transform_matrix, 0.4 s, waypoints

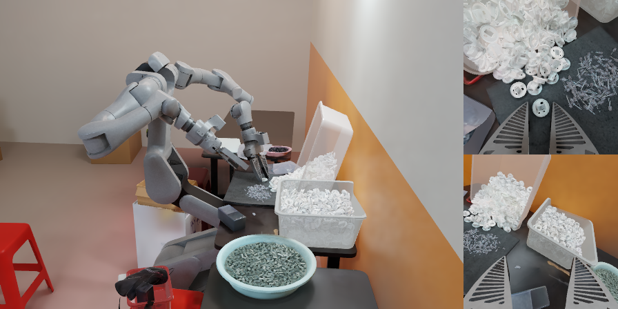R 365 -244 215, 76 6 -65, 35 -87 33, 119. L 444 118 20, 34 -25 -91, -59 -81 -1, 42. Camera 492 -1764 819, -10 93 -34, 99 10 0
right matrix: 0.545 0.354 0.761 0.365 0.481 -0.874 0.062 -0.244 0.687 0.332 -0.646 0.215; gripper: 0.119
left matrix: 0.731 -0.589 0.345 0.444 -0.535 -0.808 -0.245 0.118 0.423 -0.005 -0.906 0.020; gripper: 0.042

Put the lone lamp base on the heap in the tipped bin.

left matrix: 0.734 -0.586 0.343 0.445 -0.533 -0.810 -0.244 0.117 0.421 -0.004 -0.907 0.019; gripper: 0.015
